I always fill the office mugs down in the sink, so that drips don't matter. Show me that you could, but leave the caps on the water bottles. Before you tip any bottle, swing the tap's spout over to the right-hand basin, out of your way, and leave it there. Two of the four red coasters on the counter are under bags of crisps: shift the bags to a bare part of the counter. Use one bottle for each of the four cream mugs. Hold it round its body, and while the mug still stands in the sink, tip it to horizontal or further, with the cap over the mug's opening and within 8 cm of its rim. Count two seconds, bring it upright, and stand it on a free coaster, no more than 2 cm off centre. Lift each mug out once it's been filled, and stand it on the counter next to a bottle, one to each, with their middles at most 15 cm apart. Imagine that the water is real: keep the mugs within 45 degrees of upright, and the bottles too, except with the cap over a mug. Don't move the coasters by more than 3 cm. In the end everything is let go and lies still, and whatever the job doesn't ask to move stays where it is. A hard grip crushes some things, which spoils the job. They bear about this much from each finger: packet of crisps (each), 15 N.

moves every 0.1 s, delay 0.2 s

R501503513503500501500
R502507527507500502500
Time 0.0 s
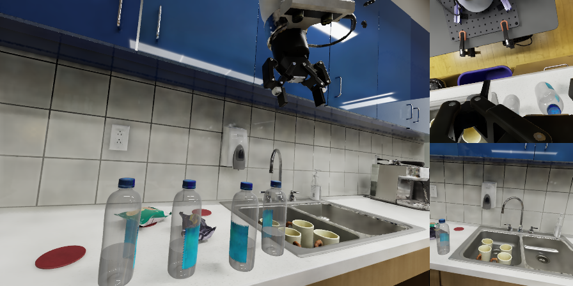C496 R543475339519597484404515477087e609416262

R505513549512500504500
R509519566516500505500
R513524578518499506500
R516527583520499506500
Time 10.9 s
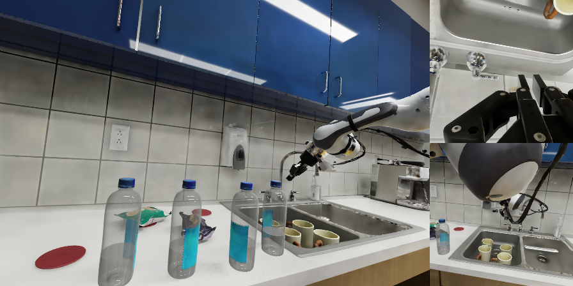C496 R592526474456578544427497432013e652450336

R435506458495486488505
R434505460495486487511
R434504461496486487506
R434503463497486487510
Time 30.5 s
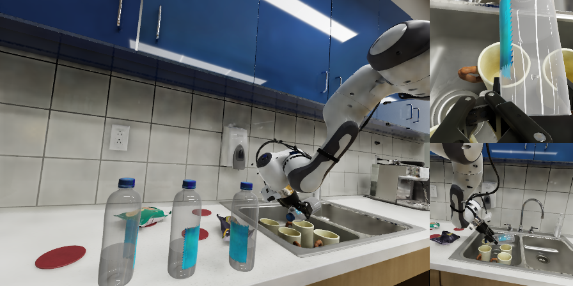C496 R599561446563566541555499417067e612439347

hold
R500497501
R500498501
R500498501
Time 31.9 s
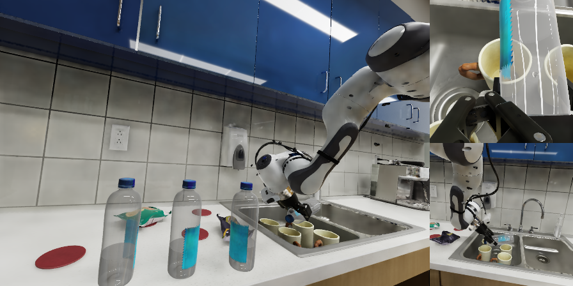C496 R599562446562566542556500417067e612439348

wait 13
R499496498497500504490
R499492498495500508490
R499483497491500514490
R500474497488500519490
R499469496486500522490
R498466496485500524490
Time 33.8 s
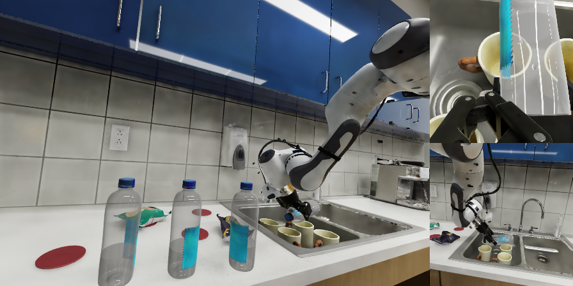C496 R598561445556574537556500417067e614437345

R495468495484500525490
R492470494484499525490
R489472494484499526490
R487473494483499526490
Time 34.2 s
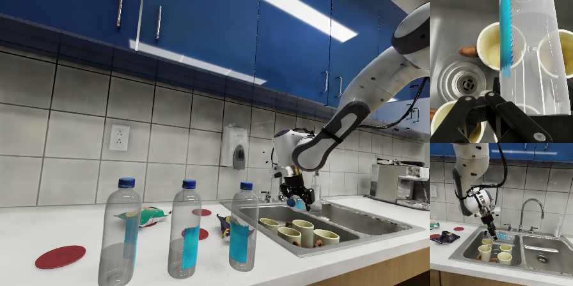C496 R597552444536590523555500416067e620432338

R486474494483499527490
R485476493482499527490
R482479493481499528490
R480481493481499529490
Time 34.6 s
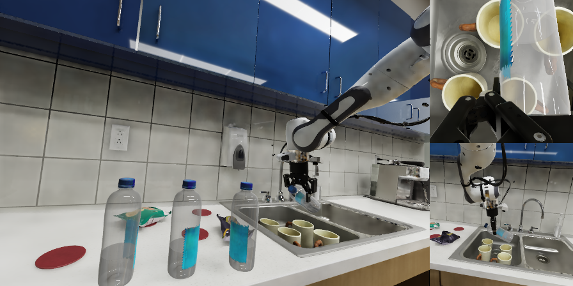C496 R595543441513599509555500416067e626431334

R478483493481499530490
R477483492481499531490
R466479485482501530490
R456475478483503529490
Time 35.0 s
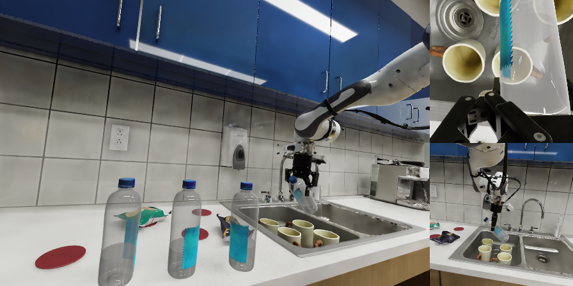C496 R591538438489599492555499416067e633434335

R442470469487506523490
R433466461490507518490
R428466454492508513490
R427468450493509509490
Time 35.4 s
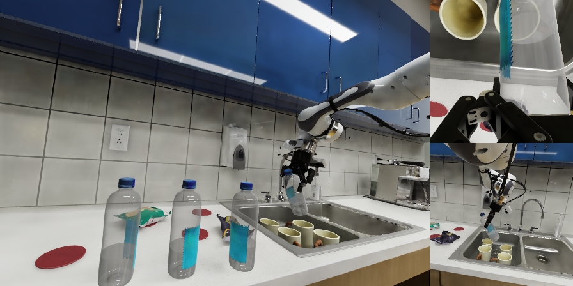C496 R578532433464591479552501414067e639439336

R430472450495510507490
R432475451496510505490
R433478452496509505490
R433480454496508505490
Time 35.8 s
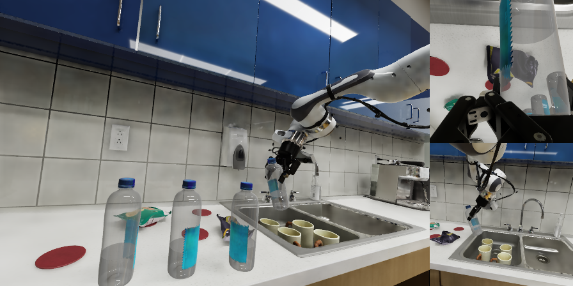C496 R554522420451584476546501411067e638435332

R432481457496507506490
R430481459496506507490
R428482462496505508490
R425483465496503509490
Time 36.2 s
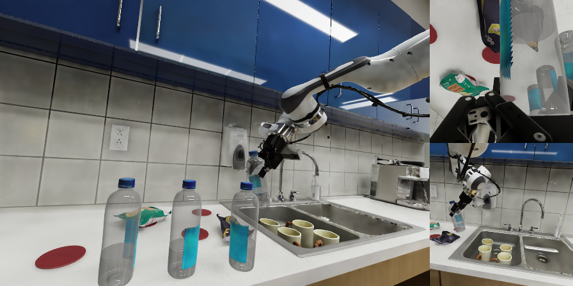C496 R532518406445580476541500409067e634430328

R421485467496502510490
R418485468495501511490
R416485468495500511490
R415486469494500511490
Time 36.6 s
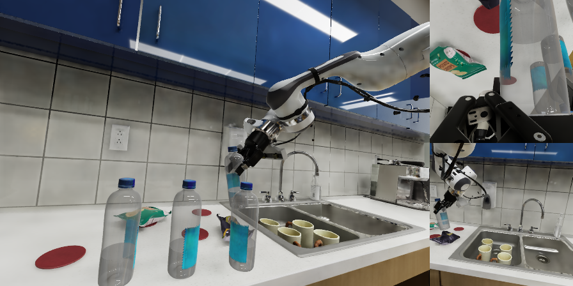C496 R510516394440575474540501408067e629429330

R415489471494500511490
R415490472494500511490
R414491474494500510490
R413491475494500509490
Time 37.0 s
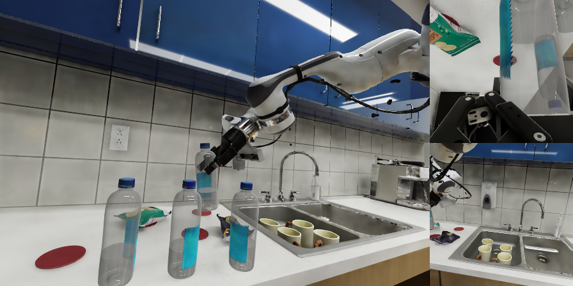C496 R486516382435570472541502409067e620431337

R411493476494501508490
R410494476494501507490
R410497475494502506490
R410499475494502505490
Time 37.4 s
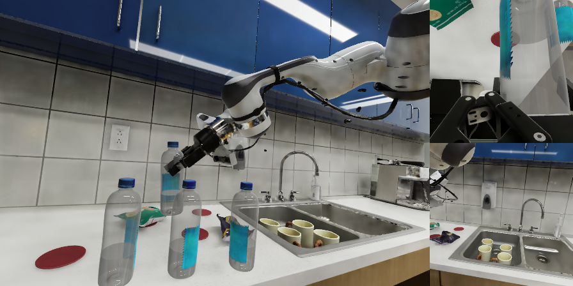C496 R462517372431566470542503409067e606436345

R411502476494502505490
R411505476495502504490
R414510478495502503490
R418516480495502502490
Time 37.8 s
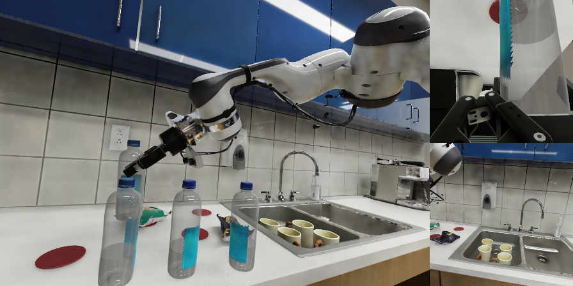C496 R437519362429563469542503409067e588441348

R436525487496502502490
R452533494496502502490
R471536502496502501490
R482535507496502500490
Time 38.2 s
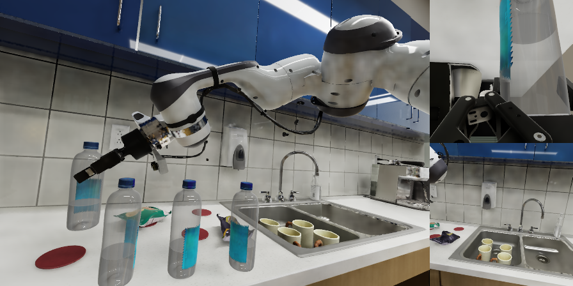C496 R417523353428562469541503409067e570449347

R489530508497501500490
R491525506
R492517503
R492510501
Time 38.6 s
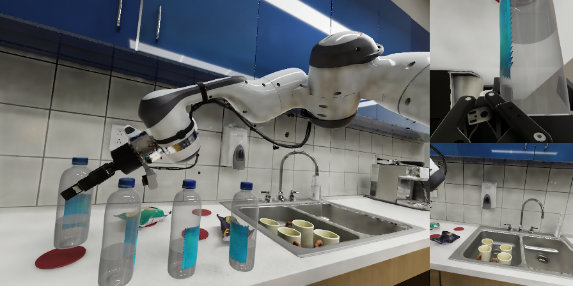C496 R413533354427561469540501408067e565455349

R492506500
R493504500
R493504500
R495504500
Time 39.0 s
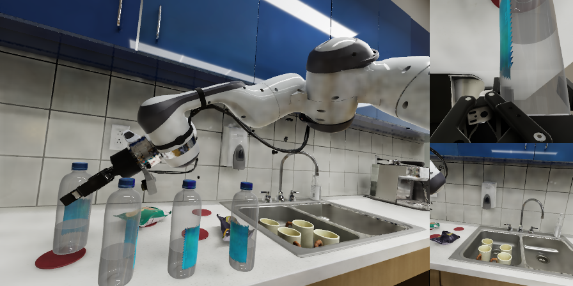C496 R412535354427561469540501408067e564458350

R496504500
R498502500
hold
hold
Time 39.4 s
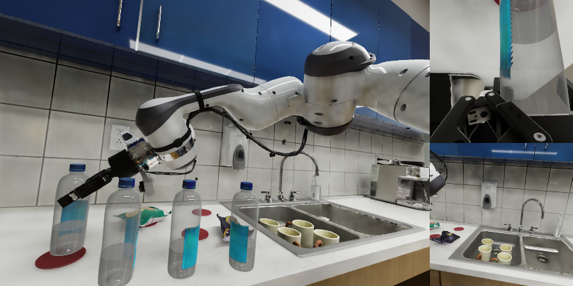C496 R411537354427560468540501409067e563460350

R501497499
R502498498
R502498498
R502498498
R502498498
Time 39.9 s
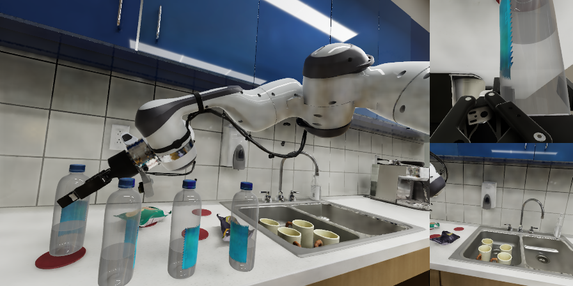C496 R410537355427560468540501408067e563461350

R502499498
R502499499
R503499499
R502499500
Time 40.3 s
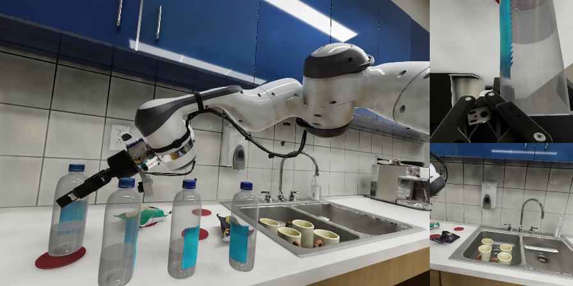C496 R410537354427560468540500408067e563460350

R502499500
R502499501
R500502500
R497504499
R497507499
R497508500
R497509500
R497509500
R497509500500501500521
R497509500500501500521
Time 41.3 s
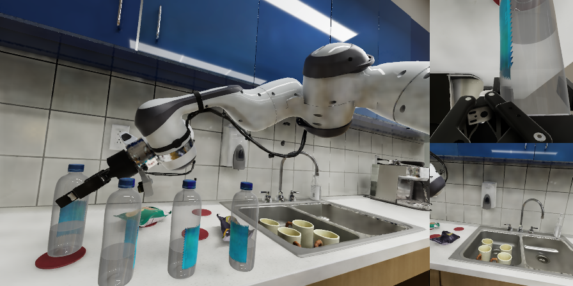C496 R410537354427560467541500409067e563460350

R497509500500501500521
R497509501500500500514
R497508501
R496506502
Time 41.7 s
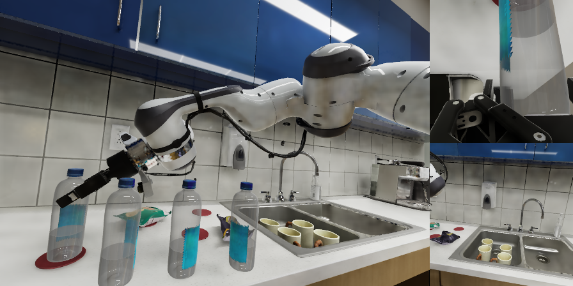C496 R410537354427560467541499409085e563461350

R497503502
R497500502
R498499502
hold
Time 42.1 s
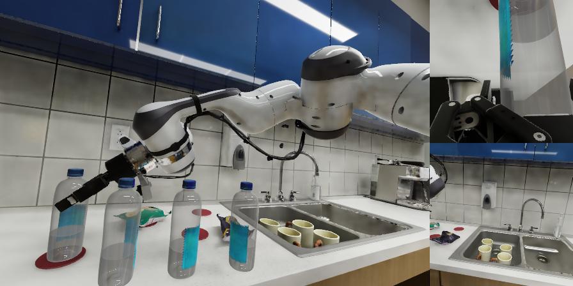C496 R410539354428561467540499409087e562462350

hold
hold
R511492504
R522483509
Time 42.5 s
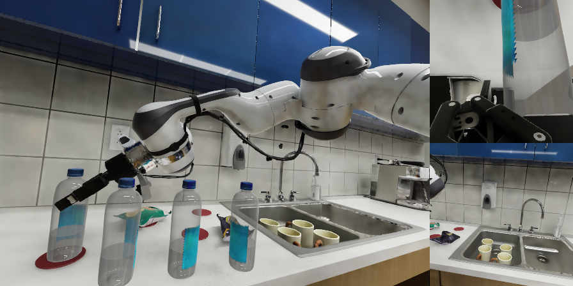C496 R409539354427560467540499408087e562462351

R541470517
R560459522501500500500
R580465526502501497500
R593476527502503494500
R600492526502504491500
